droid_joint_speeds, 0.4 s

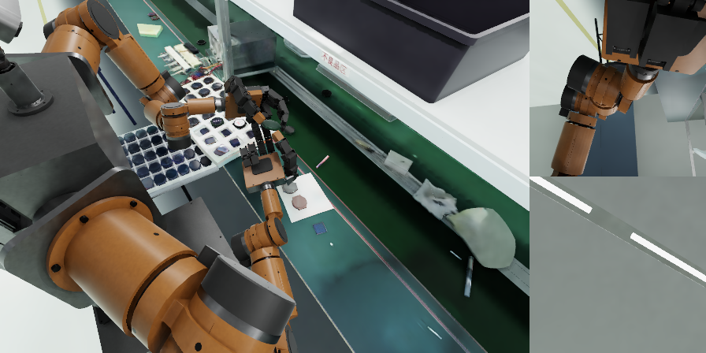R joints 110 -89 43 85 -10 -7 16, 399 -60 267, 13 19 97, 23 -96 15, 50, tips -94 -73 150, -111 -134 151, -78 -140 150, -38 -90 42, -19 -109 34. L joints -114 -100 -38 93 -120 67 -139, 415 -40 279, -19 -98 -10, 77 -9 -63, 71, tips -95 69 153, -117 143 154, -93 162 152, -37 90 42, -18 109 35. Camera 70 -559 823, 32 51 -80, 84 -54 0

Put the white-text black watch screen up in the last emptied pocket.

[0.00, 0.00, 0.00, 0.00, 0.00, 0.00, 0.00, 0.68, 0.000, 0.000, 0.000, 0.000, 0.000, 0.000, 0.000, 0.000, 0.000, 0.000, 0.000, 0.000, 0.000, 0.000, 0.000, -0.12, 0.04, 0.14, -0.07, -0.07, 0.12, -0.12, 0.54, 0.000, 0.000, 0.000, 0.000, 0.000, 0.000, 0.000, 0.000, 0.000, 0.000, 0.000, 0.000, 0.000, 0.000, 0.000]
